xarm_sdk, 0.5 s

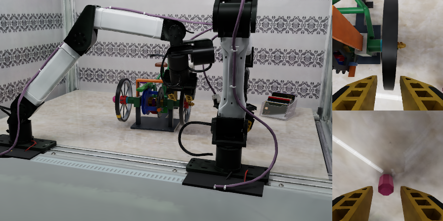R 203 -291 37, 2 0 -100, 63 -78 1, 38. L 235 -119 126, 57 7 -82, 9 -100 -3, 29. Camera -865 -412 398, 92 29 -27, 30 -95 1
right.set_servo_cartesian([203.5, -291.5, 37.2, 179.5, -1.0, 38.9])
right.set_gripper_position(344)
left.set_servo_cartesian([235.2, -118.8, 126.3, -178.1, -34.7, 3.9])
left.set_gripper_position(262)

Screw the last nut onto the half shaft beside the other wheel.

right.set_servo_cartesian([202.4, -290.7, 26.0, 179.7, -0.6, 38.2])
right.set_gripper_position(354)
left.set_servo_cartesian([238.6, -118.3, 138.1, -180.2, -35.2, 4.6])
left.set_gripper_position(259)
